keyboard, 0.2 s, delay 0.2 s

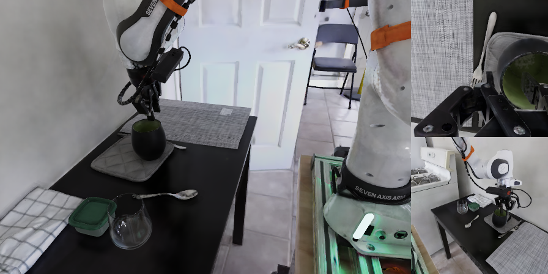R -163 368 745, 9 98 19, -28 20 -94, 40. Camera 511, -1 52 85, 100 2 0

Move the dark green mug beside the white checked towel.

> d1
